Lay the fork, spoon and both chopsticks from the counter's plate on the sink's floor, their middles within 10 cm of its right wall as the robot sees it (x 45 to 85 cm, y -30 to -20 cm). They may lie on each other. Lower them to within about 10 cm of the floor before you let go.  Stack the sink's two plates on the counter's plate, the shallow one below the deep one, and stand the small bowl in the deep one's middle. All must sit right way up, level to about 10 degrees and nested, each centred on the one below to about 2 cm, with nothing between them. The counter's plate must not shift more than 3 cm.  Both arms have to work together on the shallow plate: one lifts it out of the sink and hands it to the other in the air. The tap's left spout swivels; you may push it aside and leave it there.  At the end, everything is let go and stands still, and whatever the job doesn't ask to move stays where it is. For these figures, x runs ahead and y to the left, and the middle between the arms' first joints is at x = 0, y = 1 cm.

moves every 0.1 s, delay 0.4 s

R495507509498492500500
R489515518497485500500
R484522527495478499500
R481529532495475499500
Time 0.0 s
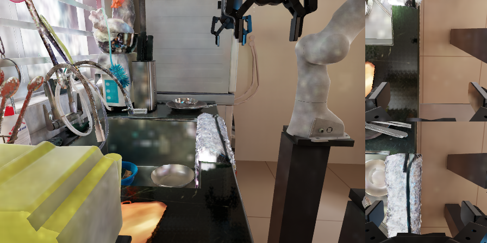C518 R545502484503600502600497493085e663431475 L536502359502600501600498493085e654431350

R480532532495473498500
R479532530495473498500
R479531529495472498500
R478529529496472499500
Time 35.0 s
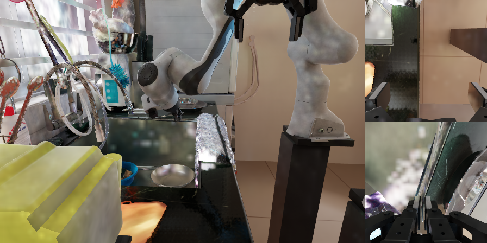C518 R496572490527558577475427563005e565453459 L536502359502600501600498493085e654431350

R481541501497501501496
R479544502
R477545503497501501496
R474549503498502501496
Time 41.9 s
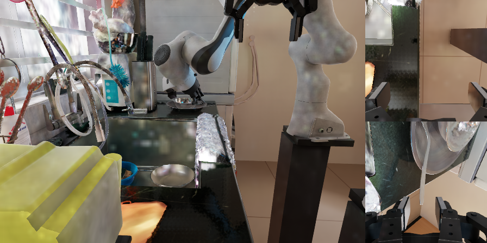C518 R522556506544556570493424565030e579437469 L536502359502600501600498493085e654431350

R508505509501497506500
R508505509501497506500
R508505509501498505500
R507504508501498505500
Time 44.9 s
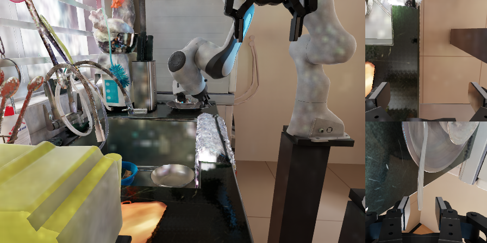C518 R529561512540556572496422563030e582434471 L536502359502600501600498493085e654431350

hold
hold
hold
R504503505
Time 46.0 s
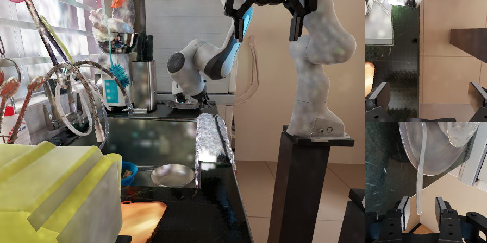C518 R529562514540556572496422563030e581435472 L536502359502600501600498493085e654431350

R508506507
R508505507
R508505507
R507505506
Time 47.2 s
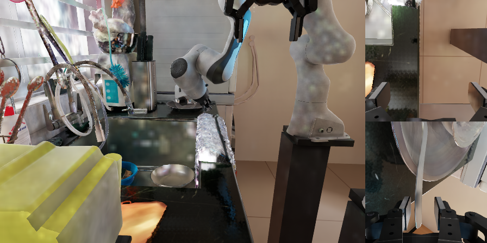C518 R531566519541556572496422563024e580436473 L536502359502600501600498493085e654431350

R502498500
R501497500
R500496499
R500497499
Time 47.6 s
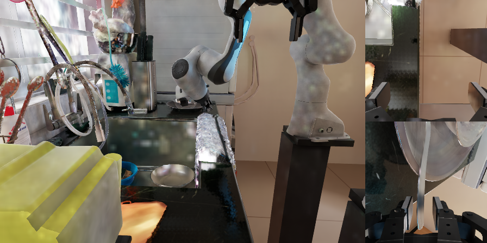C518 R532567519540556572496422563024e580436473 L536502359502600501600498493085e654431350

hold
hold
R500501500500500500476
R500501500500500500476
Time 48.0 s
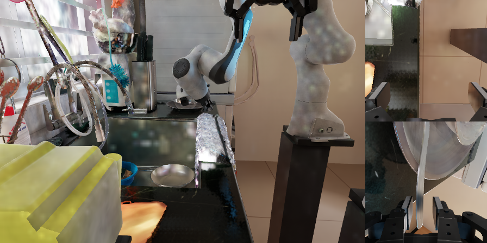C518 R532566519540557572496422563024e580435473 L536502359502600501600498493085e654431350

R500501500500500500480
R499501500500500500489
hold
hold
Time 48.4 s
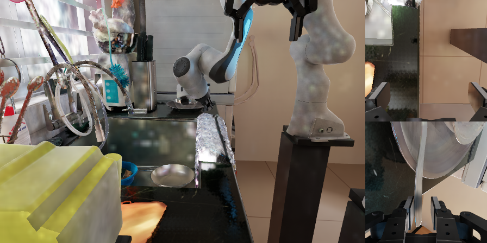C518 R532566519540557572497423563011e581435473 L536502359502600501600498493085e654431350

hold
hold
hold
hold
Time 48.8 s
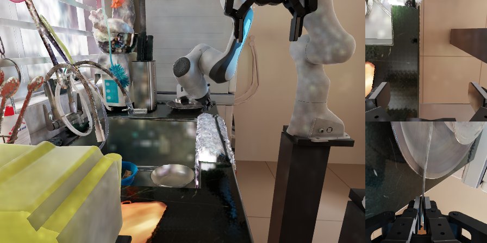C518 R532566519539557572497423563003e582435473 L536502359502600501600498493085e654431350

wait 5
R498490494500498500497
R497480488500495500497
R495466479500493500497
R495454471501492499497
R497442465501492498497
R500436462501494498497
R504451472500496497497
R508467482499499497497
R510482493499500496497
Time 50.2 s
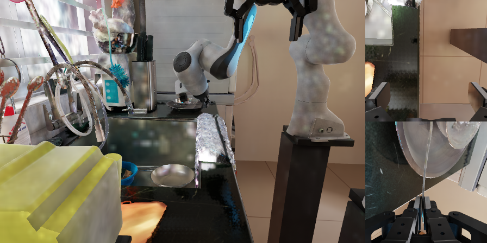C518 R528559513534557575494422562003e586432472 L536502359502600501600498493085e654431350

R512491498499501496497
R512495499500502495497
R511494499500502496497
R508494499499501497497
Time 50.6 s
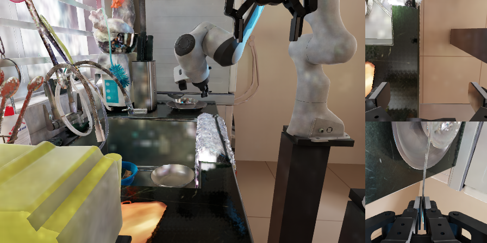C518 R526548506529558576493422562003e593429472 L536502359502600501600498493085e654431350

R505495498
R503496498
R502497498
R501499499
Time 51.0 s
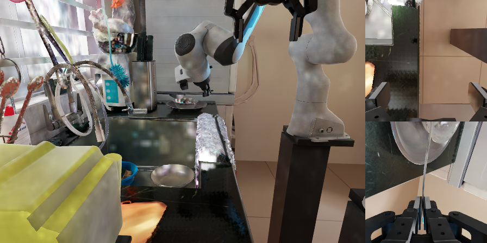C518 R529547506532556576491422562003e594428472 L536502359502600501600498493085e654431350

hold
hold
hold
hold
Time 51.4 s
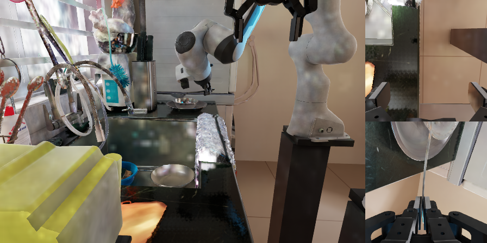C518 R530546506532557575490423563003e595428472 L536502359502600501600498493085e654431350

hold
R486501491
R474501482499500499497
R463501474
R465501477
R461505477499501497497
R459508476499501496497
R455510474499501496497
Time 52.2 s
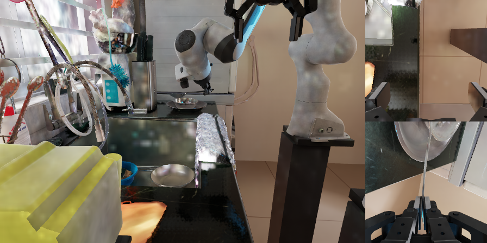C518 R527546502532559575490424564003e594428471 L536502359502600501600498493085e654431350

R462509480500501497497
R463519482500500497497
R463527485500499496497
R461535485499499496497
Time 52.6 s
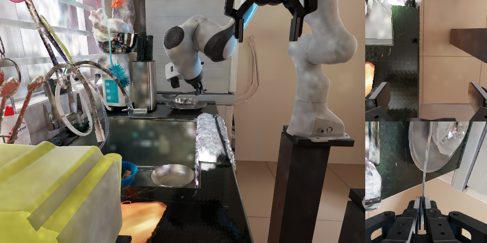C518 R517546495532560573489425566003e588432469 L536502359502600501600498493085e654431350

R468530489500500496497
R471536493500499497497
R474542497499498497497
R474548499499497497497
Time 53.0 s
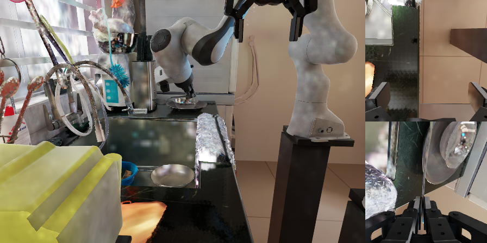C518 R509550490532560573487427567003e580437466 L536502359502600501600498493085e654431350

R477541500499498498497
R475544502499498498497
R473546505
R470551507498497499497
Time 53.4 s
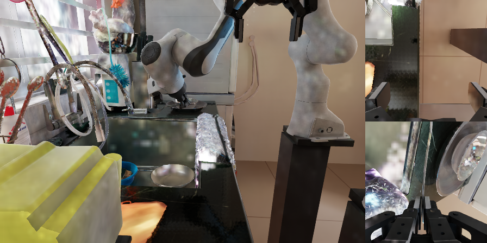C518 R504559488533560573483427567003e572444463 L536502359502600501600498493085e654431350

R474543508
R472545510
R470546511
R466549512
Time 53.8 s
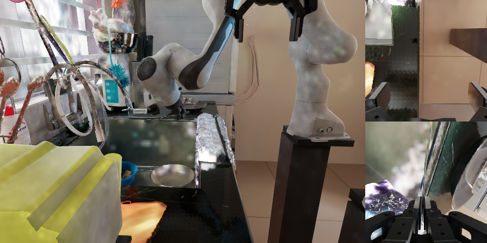C518 R500570488533560573481429567003e566451462 L536502359502600501600498493085e654431350

R470542512
R469544513
R468546514501499501497
R465550515
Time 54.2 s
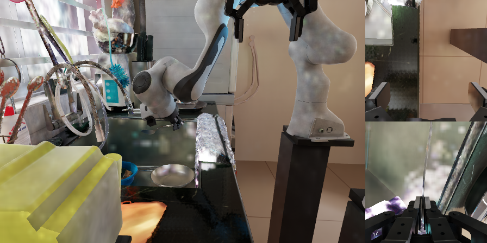C518 R496581489534561572480430568003e560459461 L536502359502600501600498493085e654431350

R469542514
R468545514501500502497
R467547514
R466549514
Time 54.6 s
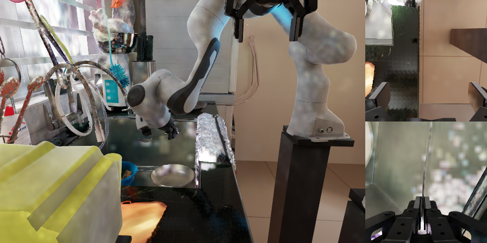C518 R491591491534561572480430568003e554468461 L536502359502600501600498493085e654431350

R471542512
R474541512500500501497
R476537511
R477533510
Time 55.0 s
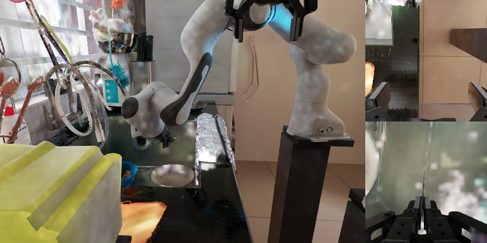C518 R486601493534561572481429568003e550479462 L536502359502600501600498493085e654431350

R480527509
R483524508
R486522508
R488520507
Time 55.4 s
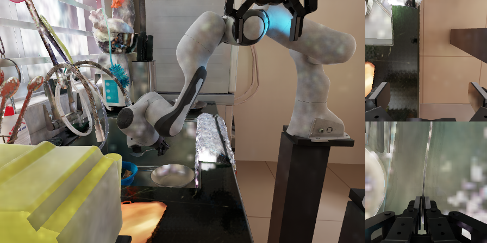C518 R481610495534561572482429569003e547489462 L536502359502600501600498493085e654431350

R490518507
R491517507501501500497
R491516507
R492514507
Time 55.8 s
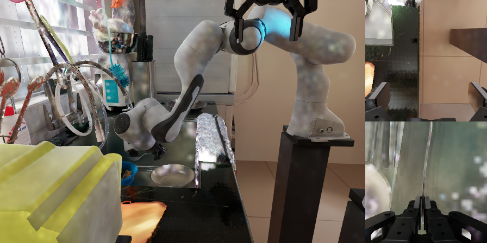C518 R478614496533561572482430569003e546495463 L536502359502600501600498493085e654431350

R493513507
R494513507
R495512506501501500517
R495510506501501499517
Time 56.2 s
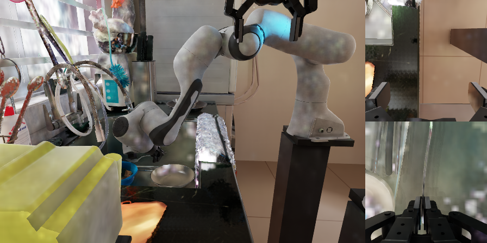C518 R476617496533561572483429569003e546499463 L536502359502600501600498493085e654431350

R496509506501501499515
R496508506500501499506
R497508506
R497508506
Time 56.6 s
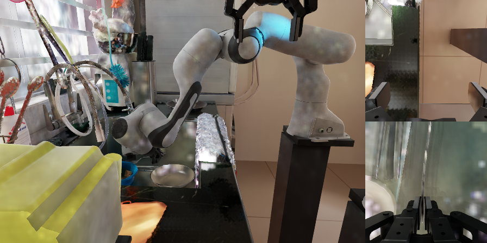C518 R476618497533561572483429569014e545501464 L536502359502600501600498493085e654431350

R498508505
R498506503
R499503501
hold
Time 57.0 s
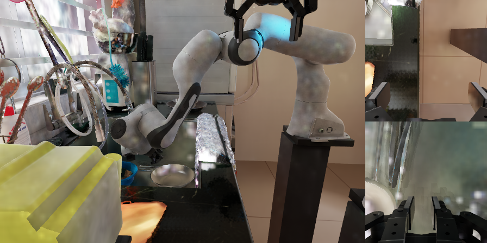C518 R475618497534561571483429569020e545503464 L536502359502600501600498493085e654431350

R499498499
R500497499
R500498499
hold
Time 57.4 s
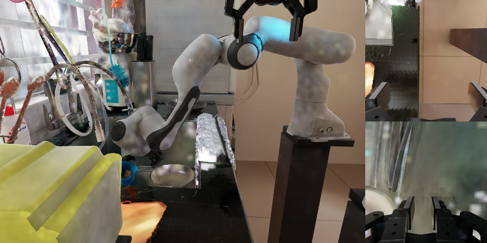C518 R475620498535561571483429569020e545506464 L536502359502600501600498493085e654431350

R502499499
hold
hold
hold
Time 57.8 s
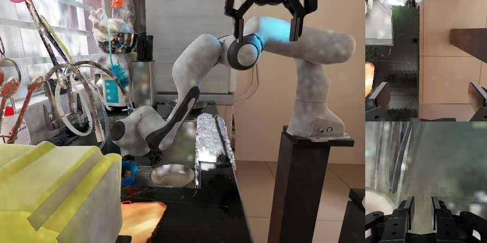C518 R475620498534561571483429569020e545506464 L536502359502600501600498493085e654431350

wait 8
R500498501
R499498501
hold
hold
hold
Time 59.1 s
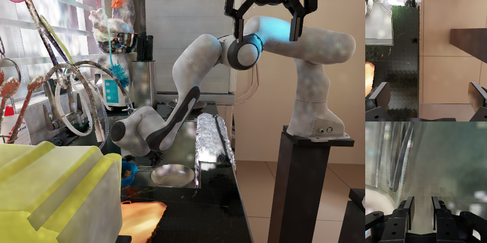C518 R475620498535561571483429569020e545506464 L536502359502600501600498493085e654431350

hold
hold
R501499485495502503500 L495504503503495497465
R501496470490504505500 L490508507506490495465
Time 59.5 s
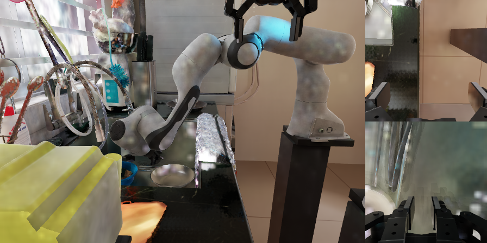C518 R475620498535561571483429569020e545505464 L536502359502600501600498493085e654431350

R501495462487504506500 L487510509507487494468
R501493455484505508500 L482512510508484492478
R502492453482506509500 L477511510509483491488
R503494458483507509500 L475509509509484492500
R504493458482508508500 L473510509509483492500
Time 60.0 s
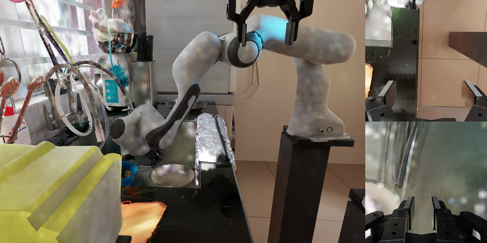C518 R475619492535566567485433573020e545502464 L536504361505600504600495498062e652430350

R504494457482508508500 L473510510509482492500
R504495459483507508500 L474509510508483492500
R503495457482507509500 L472510511509482492500
R503495455481508509500 L471511511510481491500
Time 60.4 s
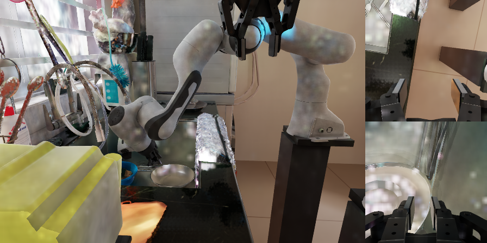C518 R475617479533577554493445583020e546493464 L533507363512598514598487512050e644427351

R502496462483507508500 L473510509508483493500
R500496463482508509500 L471512509509481492500
R497497463480509510500 L469513511510479491500
R494500464477510511500 L467515513511477490500
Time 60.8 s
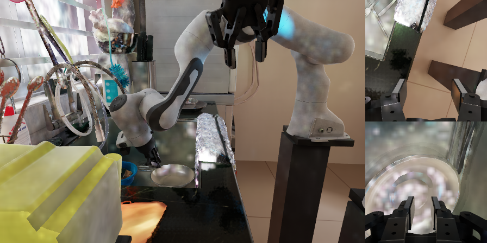C518 R475615466530588538501460592020e547485467 L528510367517595525594477526050e635424351

R492502467476510512500 L465517513512476489500
R488505475475509512500 L465518513512476488500
R485508480475508512500 L464519512512476488500
R483509484474507512500 L464519512512476488500
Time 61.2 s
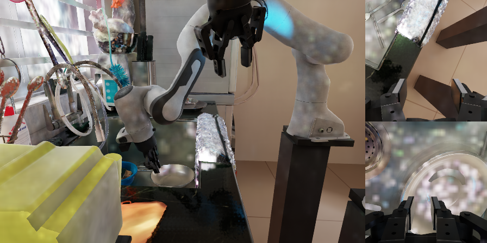C518 R475614454524595519510478597020e548480471 L523514371519591537585466539050e626422351

R481510486474507512500 L464519512511475488500
R479513486474507513500 L464518512511475488500
R477515485474507513500 L464518512511476488500
R476516484473507513500 L464518512512476488500
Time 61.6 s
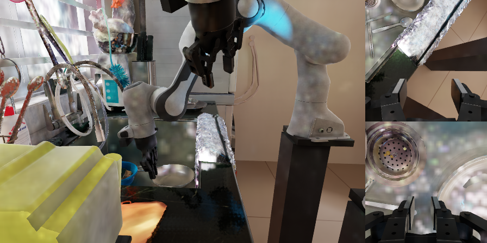C518 R472616447514599495520502598020e548478479 L516519375519582553570450551050e616422351

R474516483473508513500 L464519511512476488500
R473515485474508513500 L466519509511477488500
R474514487477507513500 L469518507509479489500
R475512490480507511500 L472515506507482491500
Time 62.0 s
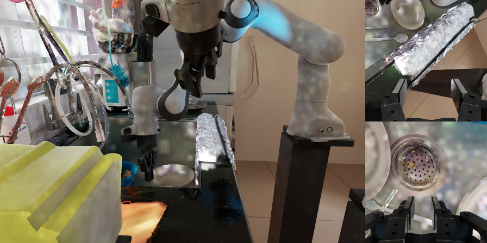C518 R468619443502596472525527593020e548482491 L509523380514573567551436558050e606422351

R478508493485505509500 L478510503504487494500
R477506495488505508500 L480508502503489495500
R476505496489505508500 L481507501503490495500
R475505497489505508500 L481507502503490495500
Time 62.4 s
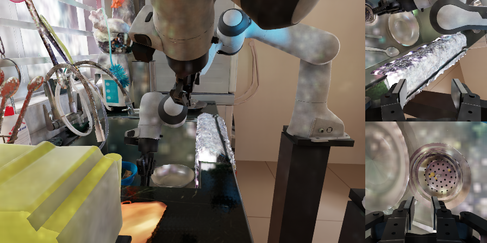C518 R465622439491588453526548584020e548491502 L503528384507563577531425559050e599423351

R476506498489505508500 L481509502503490496500
R476507500489506507500 L482510501503491496500
R477507501489506507500 L482510502503491496500
R478506503491505506500 L485509501502493496500
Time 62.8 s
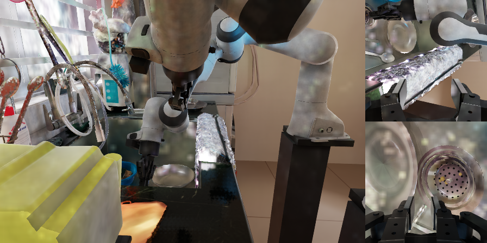C518 R464623436487582445526556578020e550498507 L500529385503560580523422558050e596424351

R480505504494505506500 L487507499501494497500
R481504505496504505500 L489505498500496498500
R482503505497504504500 L489504498500497499500
R483502505497503504500 L489503498499497499500
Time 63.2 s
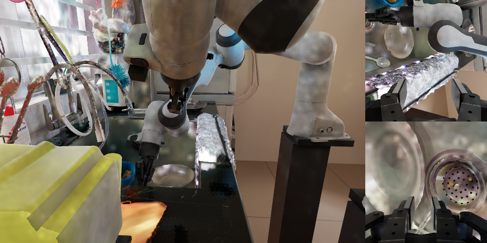C518 R462624435483578439526563573020e551503510 L498531386500557582517419556050e594425351

R483502506497503504500 L489503498499497499500
R486503506497503503500 L491504498
R491504505498502502500 L494503499
R496503502 L497503500
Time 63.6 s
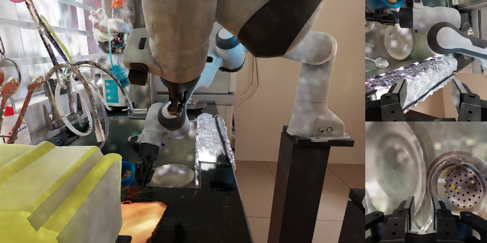C518 R461624434481576438526565572020e551506512 L497531386499556583515418556050e593425351

hold
R500499497
R500497498
R500498499
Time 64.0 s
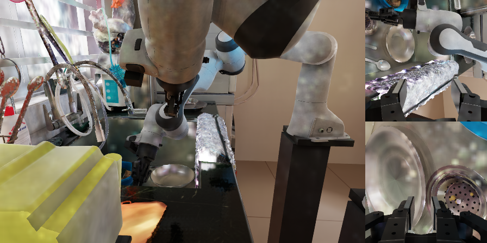C518 R457626437478574437526567570020e552509512 L495532386498557582513419557050e592425351

hold
R502500501
R502500501
R502500501
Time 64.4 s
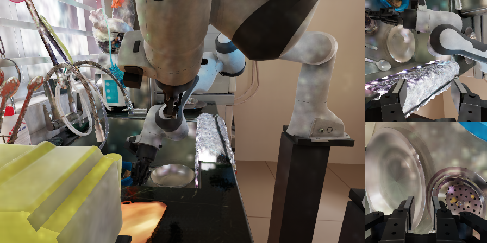C518 R457625436477574436525568569020e552510512 L495533386498557582513419557050e591425351

R502500501
R502500501
R498507495
R495512490
R493516487
R492516488
R492517489
R493517491
R493516493
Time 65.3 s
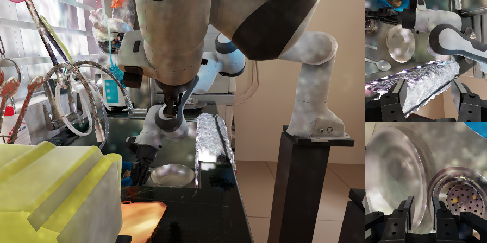C518 R457626434478574437524567570020e551511511 L495533386498557582513419557050e591425351

R494515494
R494514494e496510485
R495513494e496509485
R496511495
